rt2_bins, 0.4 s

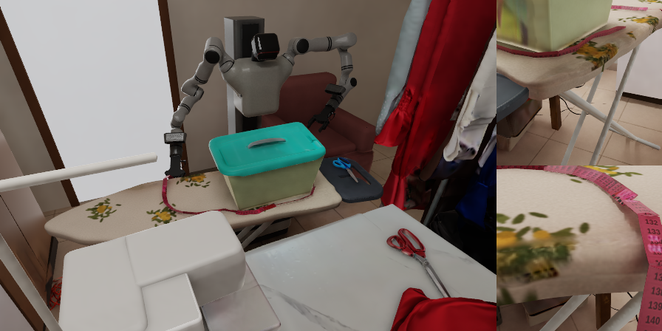R 269 -513 -101, 77 -25 -58, -31 -95 -2, 1. L 234 216 36, 33 -80 -50, -92 -38 0, 61. Camera 1328 -604 644, -78 32 -53, 38 92 0

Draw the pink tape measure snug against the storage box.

0 134 204 130 190 142 154 255 128 128 128 128 128 128 0
